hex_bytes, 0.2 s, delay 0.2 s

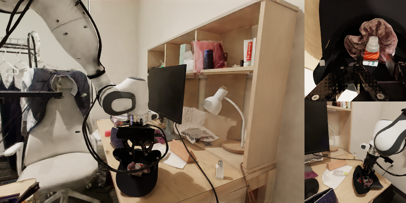R -53 334 608, 1 99 15, -100 0 9, 44. Camera 418, 0 14 99, 100 -2 0

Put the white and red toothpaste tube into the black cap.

81D7F06047F87FE8012C2
